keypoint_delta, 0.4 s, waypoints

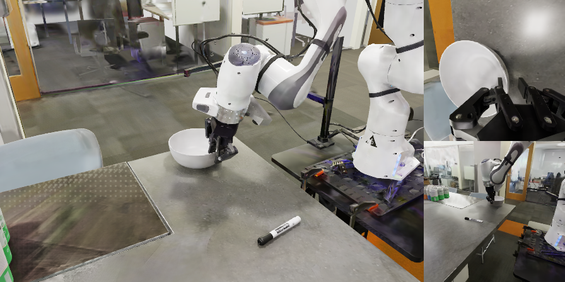R 11 520 887, -17 93 34, 47 38 -80, 35. Camera 582, 0 47 88, 100 0 0

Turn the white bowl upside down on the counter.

R489533511494499495491497503
